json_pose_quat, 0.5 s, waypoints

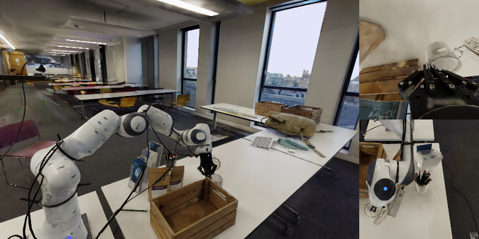R 728 -80 84, -15 -40 -90, 95 -30 -2, 9. Camera 35 -720 720, 57 78 -27, 81 -58 2
{"arm": {"position": [0.728, -0.080, 0.084], "rotation": [0.123, 0.786, 0.578, -0.183], "gripper": 0.009}}

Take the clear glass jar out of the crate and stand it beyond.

{"arm": {"position": [0.725, -0.078, 0.083], "rotation": [0.121, 0.786, 0.578, -0.185], "gripper": 0.000}}
